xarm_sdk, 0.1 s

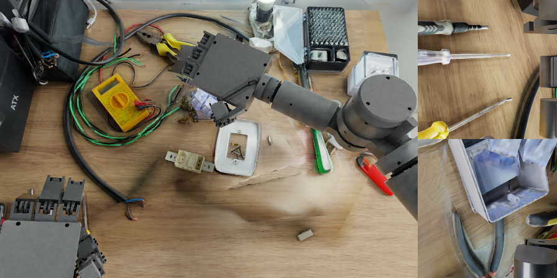R 583 -61 85, 13 6 -99, -85 -50 -14, 70, tips -59 -53 144, -79 -132 144, -55 -152 142, -5 -90 65. L 331 179 93, 21 14 -97, 90 36 24, 28, tips -57 89 122, -59 121 117, -36 146 125, -11 105 32. Camera 294 -68 619, 33 2 -94, 1 -100 -2
right.set_servo_cartesian([582.9, -60.8, 85.2, -171.7, -0.7, -59.7])
right.set_gripper_position(477)
right.move_thumb(-58.8, -52.9, 144.5)
right.move_index(-78.6, -132.5, 143.6)
right.move_middle(-55.2, -152.4, 141.8)
right.move_ring(-5.4, -90.2, 65.0)
left.set_servo_cartesian([330.5, 178.6, 92.6, 165.9, -2.8, 112.4])
left.set_gripper_position(185)
left.move_thumb(-57.1, 89.2, 121.8)
left.move_index(-58.8, 120.9, 117.4)
left.move_middle(-35.7, 145.7, 124.8)
left.move_ring(-11.3, 104.9, 31.9)

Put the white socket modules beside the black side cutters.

right.set_servo_cartesian([582.9, -60.9, 85.2, -171.7, -0.7, -59.7])
right.set_gripper_position(491)
right.move_thumb(-58.7, -53.4, 144.2)
right.move_index(-78.2, -131.9, 143.4)
right.move_middle(-55.0, -152.1, 141.7)
right.move_ring(-5.4, -90.1, 64.8)
left.set_servo_cartesian([329.8, 178.4, 105.7, 166.4, -2.9, 112.5])
left.set_gripper_position(191)
left.move_thumb(-57.0, 89.5, 121.6)
left.move_index(-58.6, 120.3, 117.0)
left.move_middle(-35.4, 145.0, 124.6)
left.move_ring(-11.1, 104.9, 32.3)
